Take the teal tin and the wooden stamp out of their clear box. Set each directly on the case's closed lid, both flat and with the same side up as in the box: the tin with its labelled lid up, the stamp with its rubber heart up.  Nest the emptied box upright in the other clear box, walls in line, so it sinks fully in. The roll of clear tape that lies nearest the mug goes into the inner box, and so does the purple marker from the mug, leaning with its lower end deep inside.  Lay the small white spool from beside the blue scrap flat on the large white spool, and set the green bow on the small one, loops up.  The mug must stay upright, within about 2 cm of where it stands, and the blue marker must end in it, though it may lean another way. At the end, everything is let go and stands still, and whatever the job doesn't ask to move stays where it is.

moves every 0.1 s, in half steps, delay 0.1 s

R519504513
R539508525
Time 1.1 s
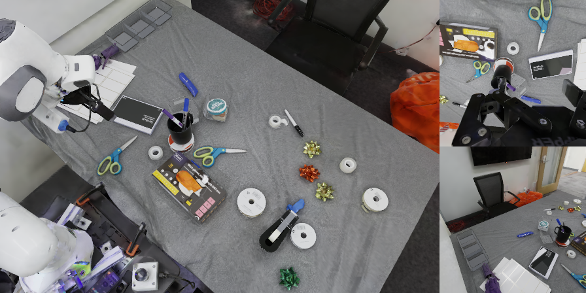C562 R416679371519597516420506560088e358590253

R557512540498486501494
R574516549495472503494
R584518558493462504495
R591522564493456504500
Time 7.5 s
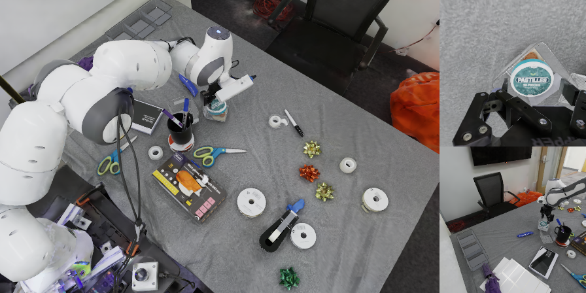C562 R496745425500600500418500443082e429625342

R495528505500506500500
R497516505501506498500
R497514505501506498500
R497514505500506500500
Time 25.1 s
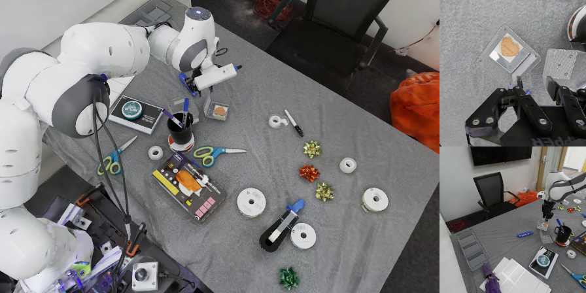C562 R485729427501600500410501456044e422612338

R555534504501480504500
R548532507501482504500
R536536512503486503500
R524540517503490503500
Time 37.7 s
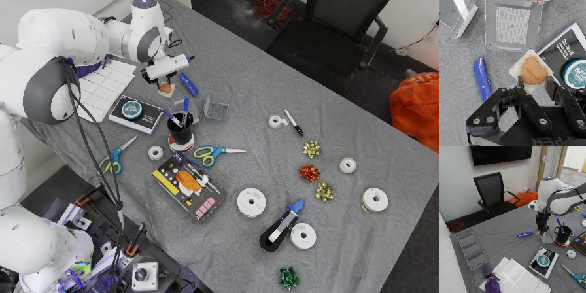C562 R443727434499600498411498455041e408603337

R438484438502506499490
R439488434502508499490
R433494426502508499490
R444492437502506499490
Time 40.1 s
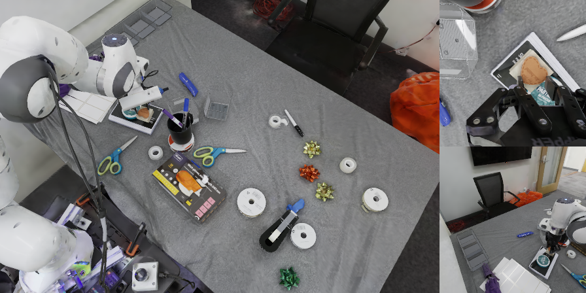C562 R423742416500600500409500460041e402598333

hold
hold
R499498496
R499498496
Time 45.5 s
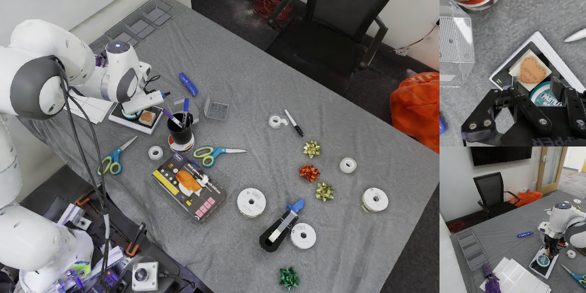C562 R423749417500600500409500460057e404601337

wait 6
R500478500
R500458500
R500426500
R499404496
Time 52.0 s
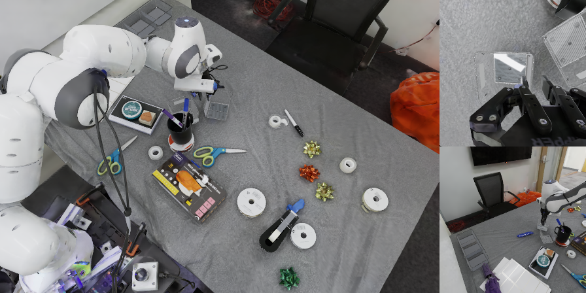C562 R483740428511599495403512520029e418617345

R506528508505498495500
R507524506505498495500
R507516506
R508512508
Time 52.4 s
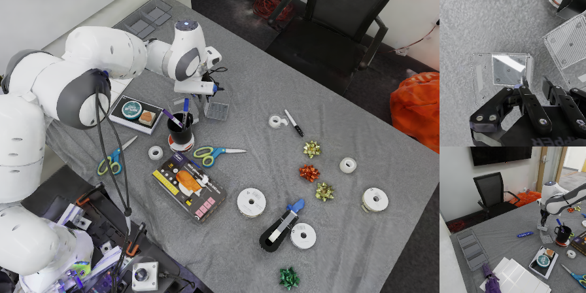C562 R483742428511599495403512520029e418618345

R508508508
R508508508
R505508503
R504508501
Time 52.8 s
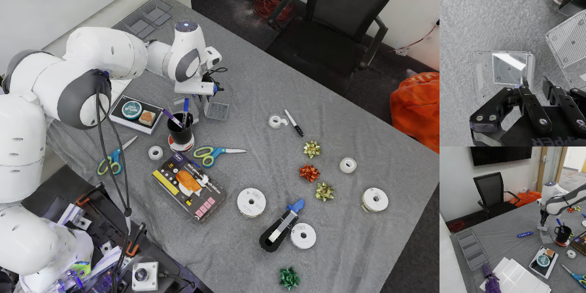C562 R483743429512599497403512520029e418618345

R502504499
hold
hold
hold
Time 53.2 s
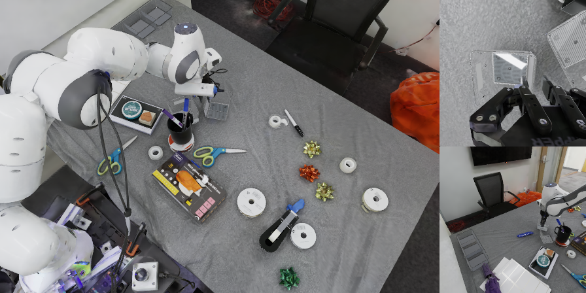C562 R484744429513599498403513519029e419618345

hold
hold
R500498500500502500472
R500498500500502500472
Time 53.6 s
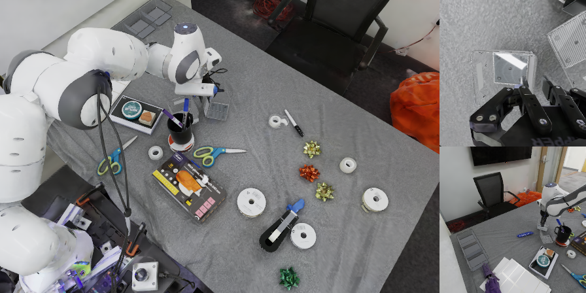C562 R484744429513599498403513519027e419618345

R500498500500502500475
R500498500500502500486
hold
hold
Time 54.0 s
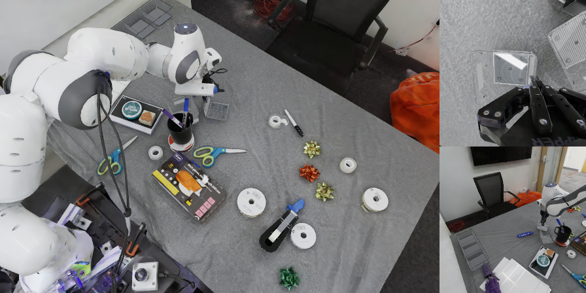C562 R484744429513599498403513519003e419618345

hold
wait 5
R500482500
R500464500
R500442500
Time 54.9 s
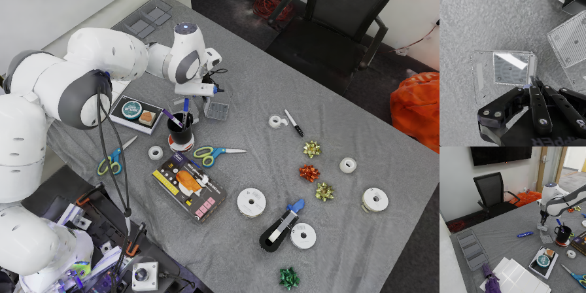C562 R484743429513599498403513520003e419618345

R499426498
R494406492
R492390490
R488390491495504503497
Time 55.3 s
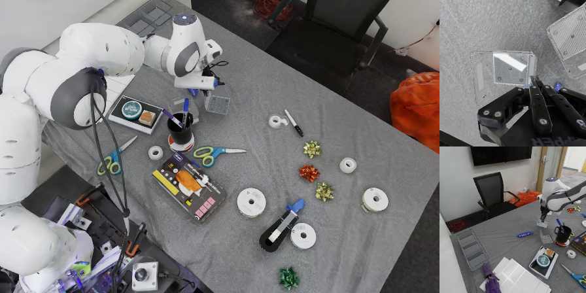C562 R485733431514599499403514520003e417614343

R485398494495508503497
R482424499495524503497
R478450504495536503497
R474470514495546503497
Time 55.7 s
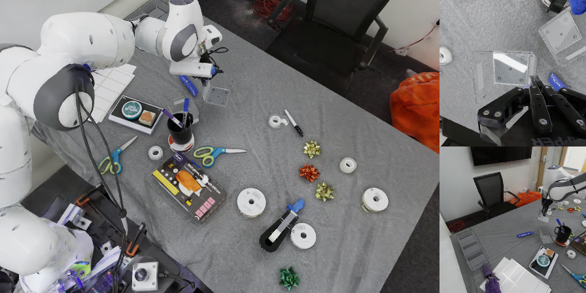C562 R484719431514599498405514527003e415608339

R471480521496550501497
R475486522496552501497
R479490525498552501497
R483496526497552503497
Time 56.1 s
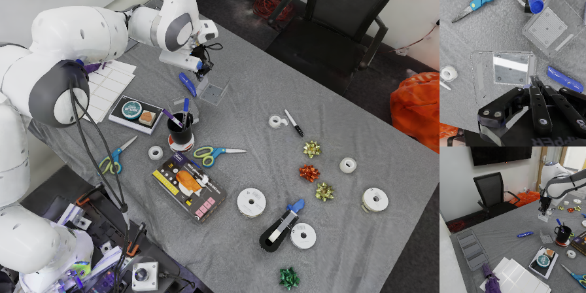C562 R480715432513599494414514550003e413608340

R483498526497552503497
R481500530497552503497
R479500532499552504497
R479500534499552504497
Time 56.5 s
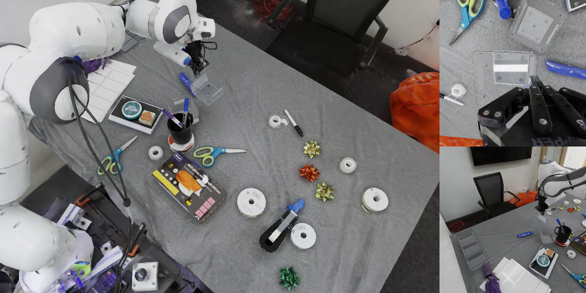C562 R477713435511599491431514571003e411610342

R479502532499552504497
R480504530497552503497
R480506528497552503497
R483514524497536503497
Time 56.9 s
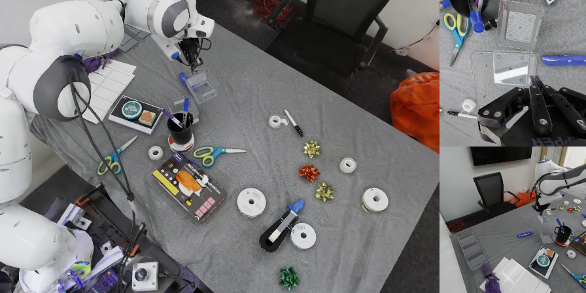C562 R474713438508599489452513587003e411612345

R486522521497520503497
R490526516497508503497
R490526514497504503497
R490524514
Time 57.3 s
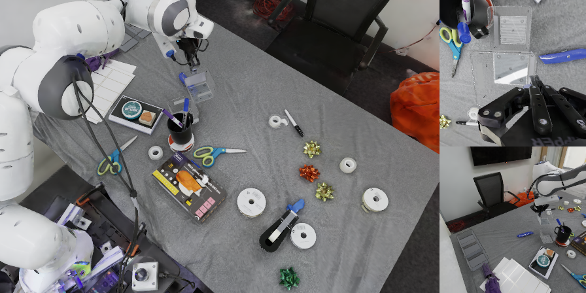C562 R473715439507599488462514592003e411615347

R490524516
R490518516
R490514514
R492510514
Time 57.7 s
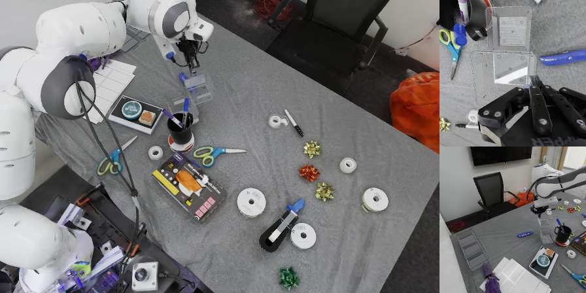C562 R473717439507599487463514592003e411616348

R492506514
R494506515
R494506515
R495506511
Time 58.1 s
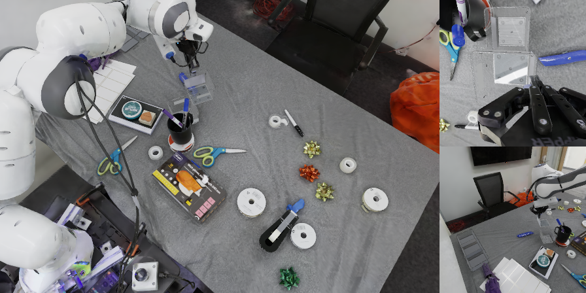C562 R473717440506599488463514592003e411617348

R497506505
hold
hold
R501496496
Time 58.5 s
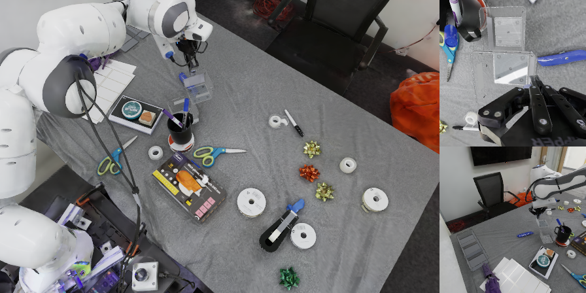C562 R472719441506599488464514592003e410618350

R499496496
hold
hold
hold
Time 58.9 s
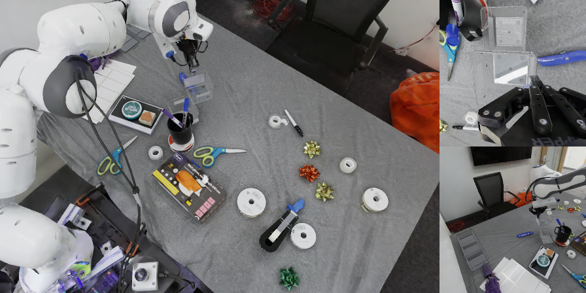C562 R472718441506599487463514592003e410618350

R479502486
R462504473
R440506461
R426504451
R421500446
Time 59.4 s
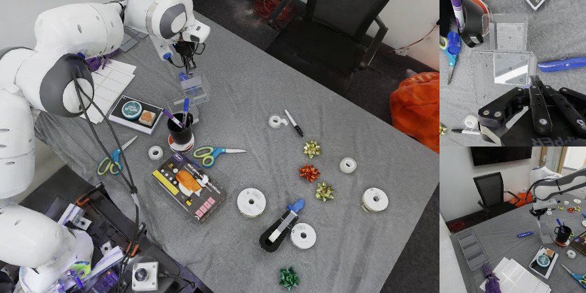C562 R468720439505599486462515591003e409617349

R421498439
R438506444
R455516453505502497497
R474528464505502495497
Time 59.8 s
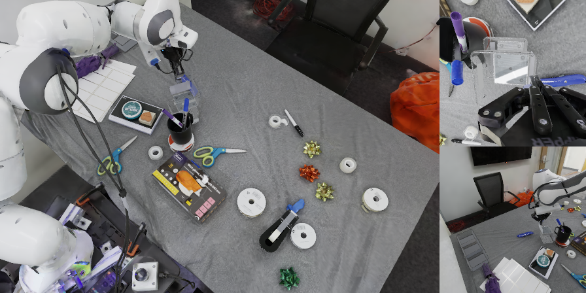C562 R458722434503599486461515591003e405610346

R488536474503502495497
R493542481503502495497
R496548484503502495497
R496560482503502495497
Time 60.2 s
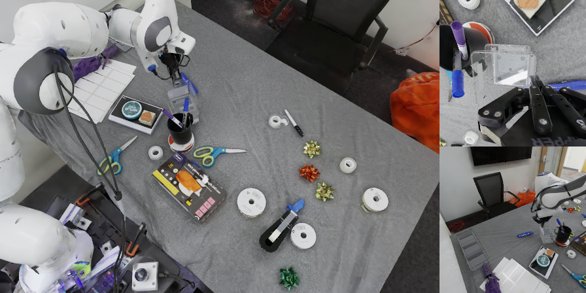C562 R457724432503599486461514591003e404608344

R498572483503502495497
R499574481
R502580478
R503586474
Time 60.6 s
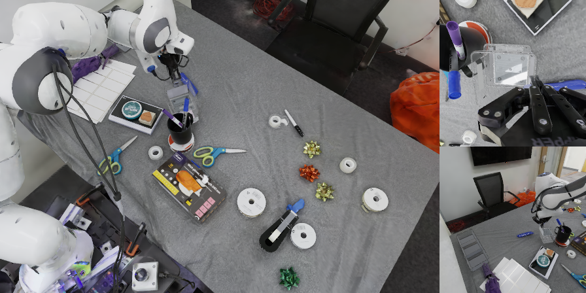C562 R456725433504599488460512591003e403608344

R503592472
R504596468497504497497
R506596464495504497497
R507584475
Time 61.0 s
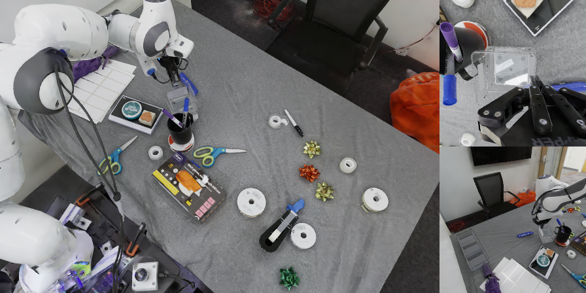C562 R456730431504599488461513591003e404609345

R506550493
R502522501505502495497
R501506502505502495497
R501504502505502495497
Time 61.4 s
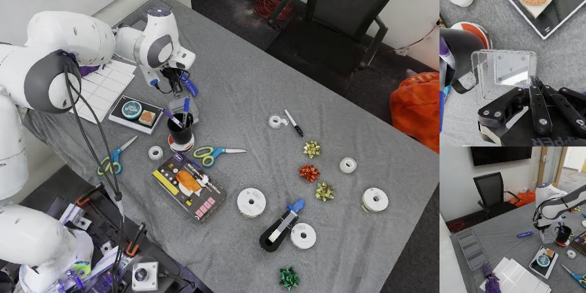C562 R456738429504599485461515591003e405612347

R501504502505502495497
R501504502505502495497
R501504502505502495497
hold
hold
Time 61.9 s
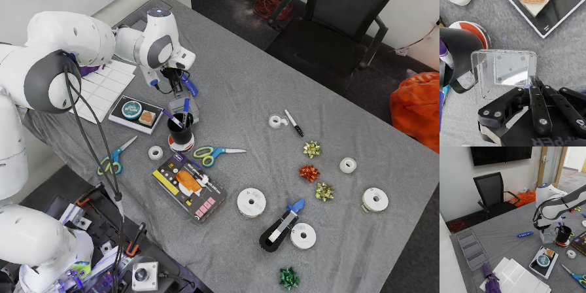C562 R456738429504599487461514591003e405612347

R499502498
R499502498
R499502496
R499502496
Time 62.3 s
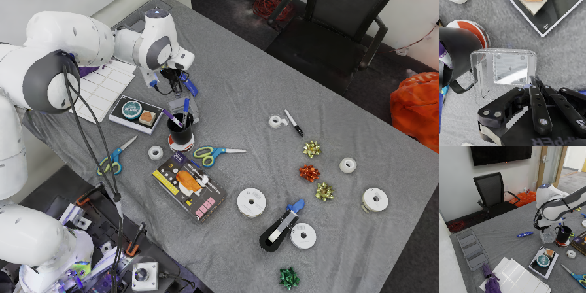C562 R457738429506599488462513591003e405611347

R499502498
R499502498
R499502498
R499502498498500501521
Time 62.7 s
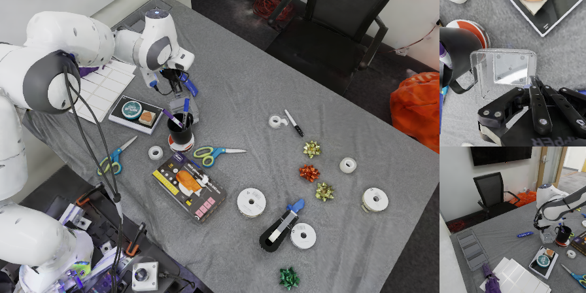C562 R457738429506599488462513592003e405611346

R499502498498500501521
R499502498498500501519
R501498502499500502509
R503496505
